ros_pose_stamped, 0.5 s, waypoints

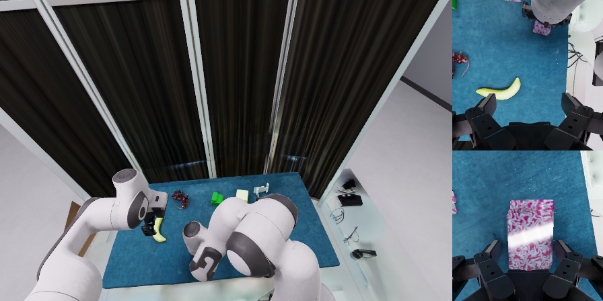R 268 87 18, -3 1 -100, -96 26 3, 72. L 330 246 312, -1 -1 -100, -100 2 1, 85. Camera -46 -65 1108, 70 -1 -71, -4 -100 -4
right_pose: {position: {x: 0.2681, y: 0.0869, z: 0.0180}, orientation: {x: 0.607, y: -0.795, z: -0.013, w: 0.012}}
right_gripper: {position: 0.0720}
left_pose: {position: {x: 0.3302, y: 0.2461, z: 0.3123}, orientation: {x: 0.700, y: -0.714, z: -0.003, w: 0.006}}
left_gripper: {position: 0.0850}

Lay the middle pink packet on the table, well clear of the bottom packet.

right_pose: {position: {x: 0.2681, y: 0.0870, z: 0.0134}, orientation: {x: 0.610, y: -0.793, z: -0.013, w: 0.012}}
right_gripper: {position: 0.0369}
